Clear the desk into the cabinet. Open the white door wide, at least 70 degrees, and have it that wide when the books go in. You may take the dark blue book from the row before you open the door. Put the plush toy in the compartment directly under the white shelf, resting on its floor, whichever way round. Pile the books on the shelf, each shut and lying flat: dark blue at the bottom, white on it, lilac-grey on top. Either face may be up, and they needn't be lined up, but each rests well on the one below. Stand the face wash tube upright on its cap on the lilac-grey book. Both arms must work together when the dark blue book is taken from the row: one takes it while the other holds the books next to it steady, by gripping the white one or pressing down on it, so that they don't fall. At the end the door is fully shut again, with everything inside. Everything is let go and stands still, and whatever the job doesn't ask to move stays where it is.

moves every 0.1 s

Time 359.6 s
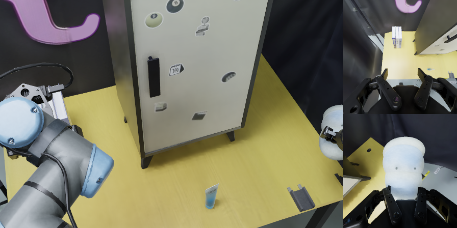C550 R627756432513586549588513454065 L432685380488588547595497531088

R445486507499491499490
R432486507499489499490
R420489504500487498490
R409494501500486497490
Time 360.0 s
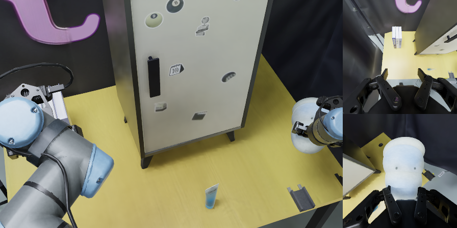C550 R602752435508586550594510467065 L432685380488588547595497531088

R400500497500484497490
R392507492499484498490
R388516484499483498490
R386526476500483498490
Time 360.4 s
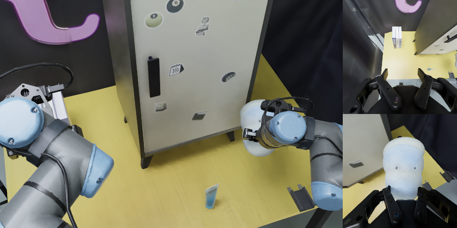C550 R563755432501586550599507487065 L432685380488588547595497531088

R388536469500483497490
R393544464500483497490
R401551459500484497490
R411556455500485498490
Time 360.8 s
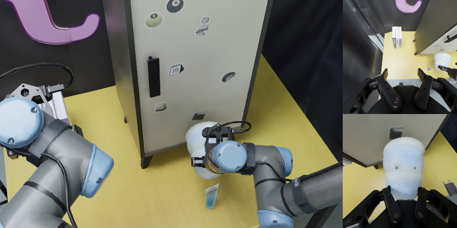C550 R525771420493587550600503508065 L432685380488588547595497531088

R422558454500486498490
R434556456500487498490
R447552459500489498490
R459545465500491499490
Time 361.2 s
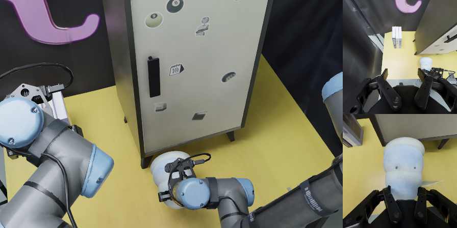C550 R502791405488587548597500523065 L432685380488588547595497531088

R472535473500494499490
R483522484500496500490
R492509493
R497502498
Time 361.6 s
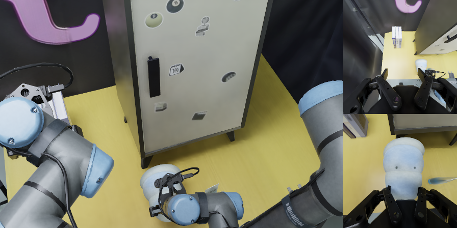C550 R496798400486587548596500527065 L432685380488588547595497531088

hold
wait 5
R499505504
R497509508
R496512512
